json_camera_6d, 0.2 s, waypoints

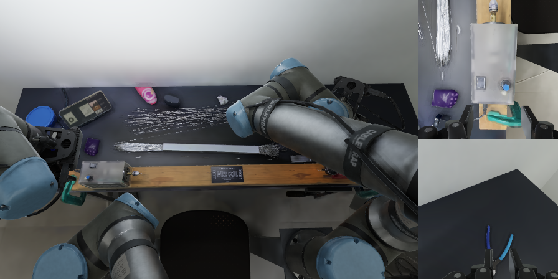R 418 -82 714, 61 -13 78, 74 46 -50, 21. L -352 72 599, -1 36 93, 2 93 -36, 54. Camera 775, 1 -37 -93
{"right": {"position": [0.418, -0.082, 0.714], "rotation": [0.289, -0.880, -0.377, 0.737, 0.456, -0.500], "gripper": 0.021}, "left": {"position": [-0.352, 0.072, 0.599], "rotation": [1.000, -0.014, 0.020, 0.021, 0.932, -0.363], "gripper": 0.054}}

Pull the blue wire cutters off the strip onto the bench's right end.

{"done": true}
